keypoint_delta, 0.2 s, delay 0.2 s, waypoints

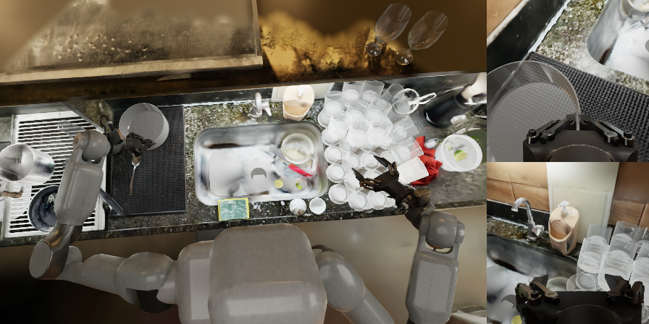R 411 956 225, -38 57 73, 88 -1 48, 89. L -363 1120 346, 43 84 32, 50 7 -86, 6. Camera 1377, 0 97 23, 100 0 0

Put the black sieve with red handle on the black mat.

L497499500497500506502501496
